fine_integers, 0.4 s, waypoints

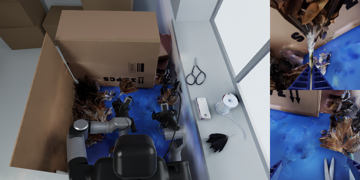R 439 -221 194, 81 11 -57, 16 -99 3, 103. L 544 82 179, 92 15 -35, -12 -76 -64, 6. Camera -28 -31 1312, 49 -1 -87, -4 -100 -1
43862,-22116,19427,-27360,-2364,-14270,10340,54401,8234,17939,-21392,6481,-13932,566

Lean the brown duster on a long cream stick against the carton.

43862,-22116,19427,-27360,-2364,-14270,10340,63830,7187,17548,-22057,654,-20813,0
